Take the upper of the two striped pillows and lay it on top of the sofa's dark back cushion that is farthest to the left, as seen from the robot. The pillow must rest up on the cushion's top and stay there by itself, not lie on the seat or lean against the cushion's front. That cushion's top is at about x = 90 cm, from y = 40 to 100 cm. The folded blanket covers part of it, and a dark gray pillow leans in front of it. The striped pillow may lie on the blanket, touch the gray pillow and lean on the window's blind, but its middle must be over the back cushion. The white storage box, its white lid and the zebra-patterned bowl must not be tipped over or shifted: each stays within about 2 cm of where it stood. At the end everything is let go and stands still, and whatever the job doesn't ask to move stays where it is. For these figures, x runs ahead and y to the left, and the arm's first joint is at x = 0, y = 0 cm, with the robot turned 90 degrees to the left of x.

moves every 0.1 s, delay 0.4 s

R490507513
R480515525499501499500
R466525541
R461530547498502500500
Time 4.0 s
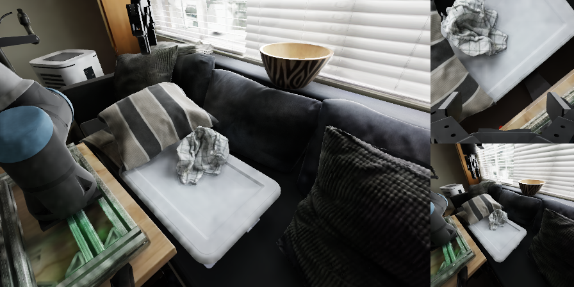C538 R455537396500600499505499400085

R456533552498501500500
R456533551497502500500
R455534550497502499500
R454534549498502499500
R453535548498502498500
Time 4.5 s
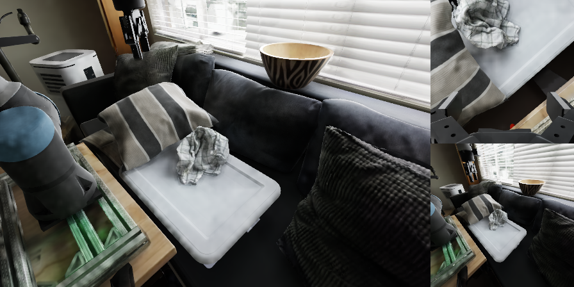C538 R443545411502600498504498400085

R453534547498502498500
R453535547498502497500
R453534546500502496500
R452534546500502496500
R452534545500503496500
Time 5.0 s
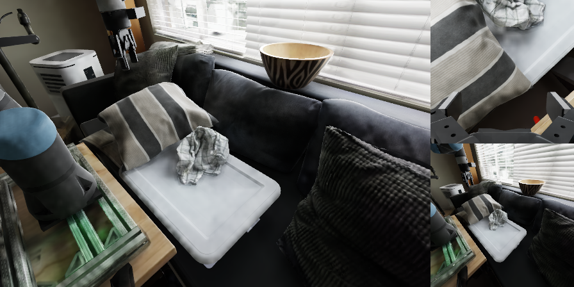C538 R422559434504600495501495400085

R451535545500503496500
R451535544501503495500
R451536543502503495500
R452537542502503496500
R451539541501504496500
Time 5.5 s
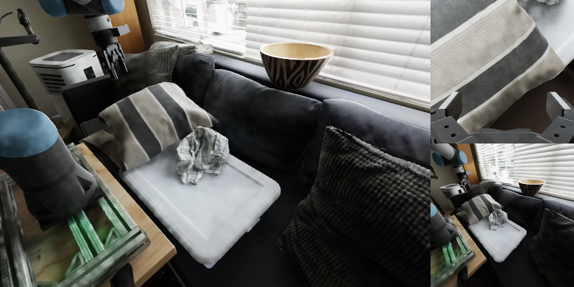C538 R400574455510599495496495400085

R451539540501504496500
R451541538502504495500
R451543537502504496500
R450545534503504495500
R450546532503504495500
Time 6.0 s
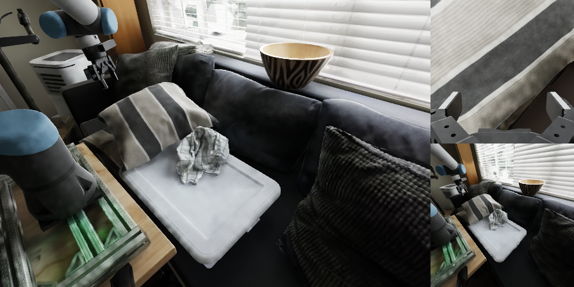C538 R378590475517599497491499400085

R450546527504504493500
R451545525505504493500
R455539518507503493500
R460534514507502493500
R468526508507502494500
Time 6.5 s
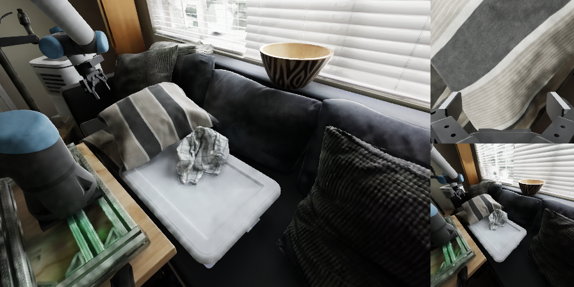C538 R355609492525597501485505401085

R474520505506501494500
R487511501503501497500
R494506499
R500504498
R500503498
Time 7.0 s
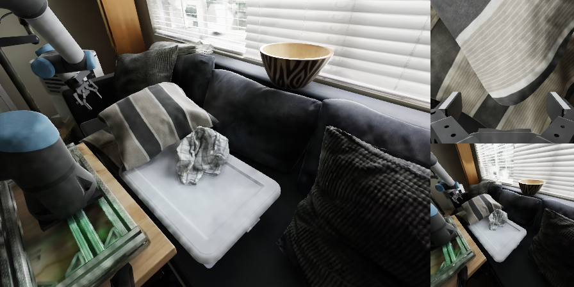C538 R336624500535593511481518403085

R501503498
R500503498
R500503498
R500502499
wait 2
R502506501
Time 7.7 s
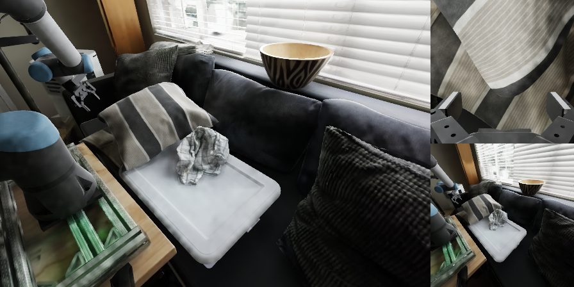C538 R334626500536592512481520404085

R503511502
R507522505
R509528507
R512534508
R513534508
R513531507
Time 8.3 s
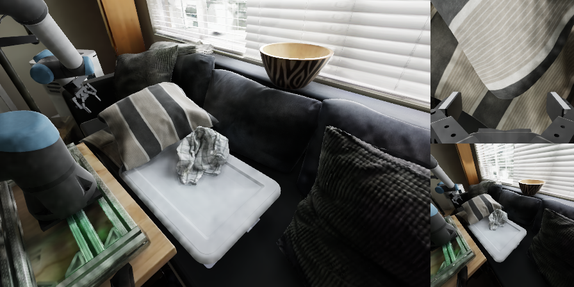C538 R334629500536592512481520404085

R511526506
R508517504
R506511503
R505503503502500497500
R506499503504501493500
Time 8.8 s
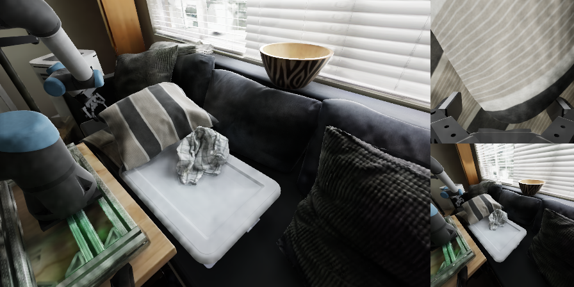C538 R339644503537592512481520404085

R510489503508504486500
R512481504511507482500
R515471503516511479500
R516466502519513479500
R517460499525517480500
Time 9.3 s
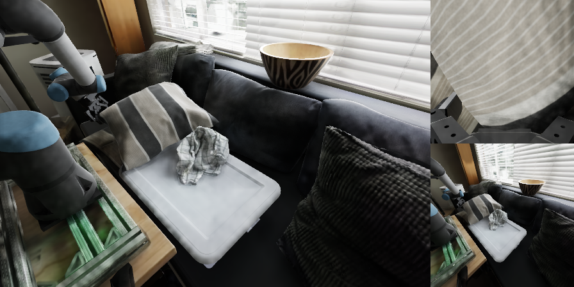C538 R342647504542590514482524405085

R517458496528518482500
R517456492532518485500
R517456489533516486500
R514459487532513488500
R511463487530510489500
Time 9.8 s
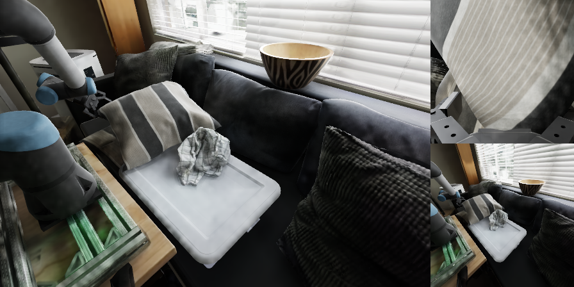C538 R350633504571565525476557421085

R507472489522506493500
R505479492516504495500
R502488496508502498500
R501492499504501499500
R499495500
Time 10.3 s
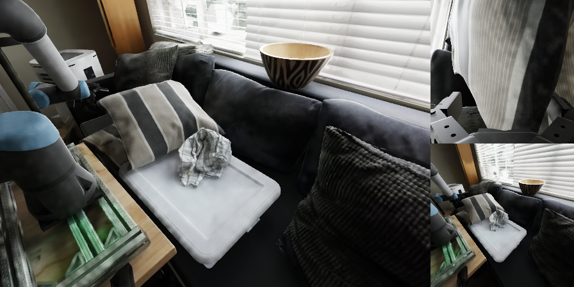C538 R357617499588534532478591464085

R499495500
R499495501
R500495501
R500496501
R500498500
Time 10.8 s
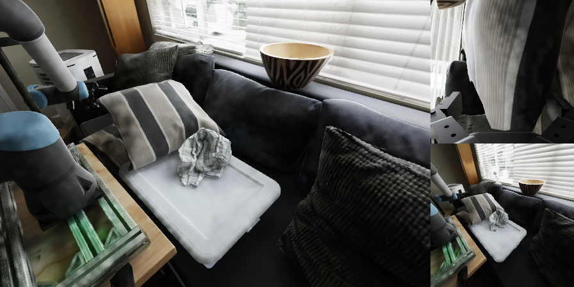C538 R358614497590528533480594474085

hold
hold
R500499501500500500460
R500499500500500500460
R500500500500500500460
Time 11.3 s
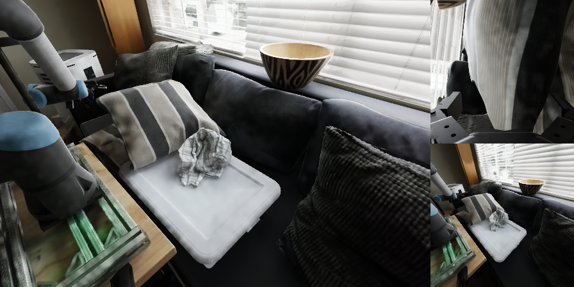C538 R358613497590528533480594474085

R500500500500500500460
R500500500500500500460
R500500500500500500460
R500501500500500500460
R500501500500500500460
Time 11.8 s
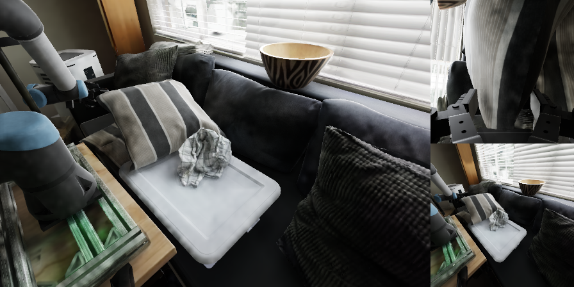C538 R358612497590528533480594474051

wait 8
R501496501500500499490
R501492502501499498490
R502486502501499496490
R502482503502499495490
R503477503502499494490
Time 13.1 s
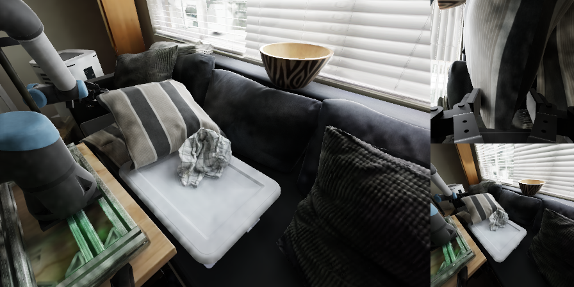C538 R358612497590528533480595474047

R503473504503499494460
R503467504504498493460
R503464505504498492460
R504459505504498490460
R504456505504498489460
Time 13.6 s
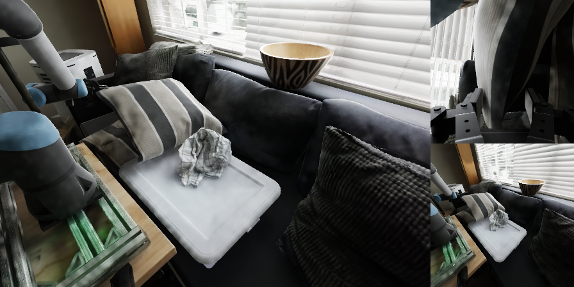C538 R359606498591521535487596476042

R503451504505498488462
R502448503506498488463
R501443502506498487463
R500441501506498486490
R498437500507498484490
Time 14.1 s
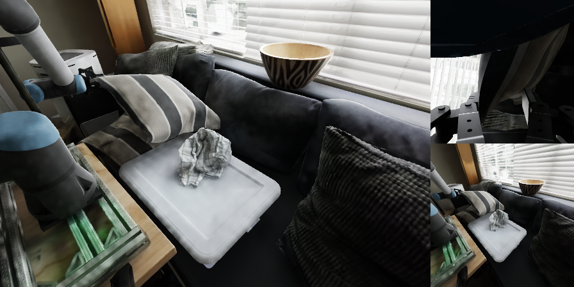C538 R360591500592506539501598481037

R497436499507498484490
R496443498506498486490
R496451497505498488490
R498471498503499493490
R500485498502500497490
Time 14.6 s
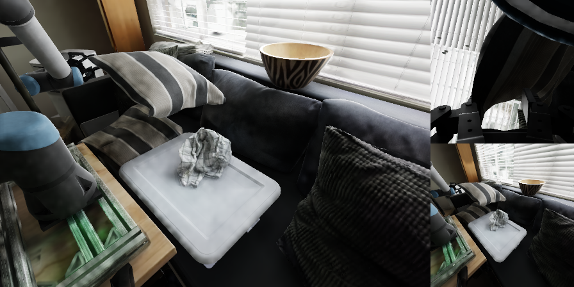C538 R359567501589483541523597491036

R501495499
R501495499
R500496500
R500496500
R500497500
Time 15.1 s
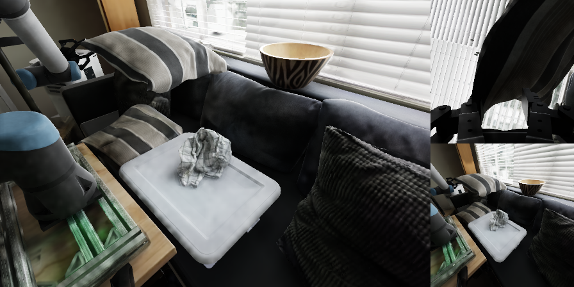C538 R358553500586470542535594497036

R500498500
hold
hold
hold
hold
